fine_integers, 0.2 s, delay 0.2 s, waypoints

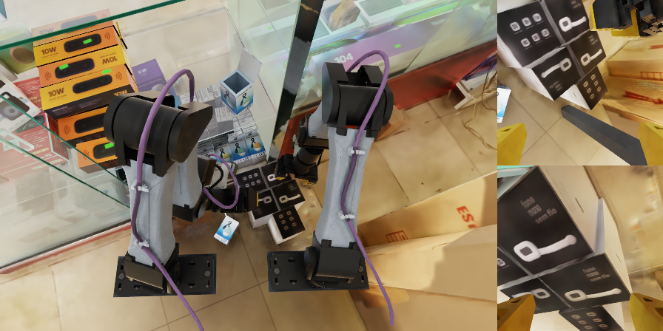R 277 -167 264, -16 16 -97, -18 -98 -13, 70. L 187 2 369, 16 -63 -76, -17 -77 61, 87. Camera 8 -5 1116, 35 -2 -94, -3 -100 1
27733,-16697,26439,-29727,2520,2566,7025,18743,214,36934,24469,-1365,2702,8667

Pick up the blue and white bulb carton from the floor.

25310,-16232,26852,-29319,2598,3908,7140,18221,2477,26541,27130,-4524,3665,8726
